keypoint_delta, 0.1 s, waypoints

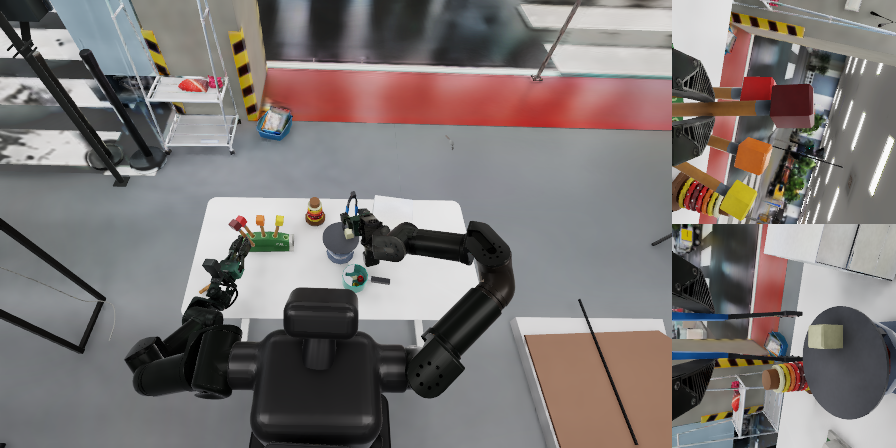R 82 1048 750, -22 59 78, -96 -1 -26, 41. L -332 1194 717, 21 4 98, 94 -27 -19, 14. Camera 1339, 2 83 55, 100 -2 0

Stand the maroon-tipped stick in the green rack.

R500501500495501498504501500 L461495530440509512464506498
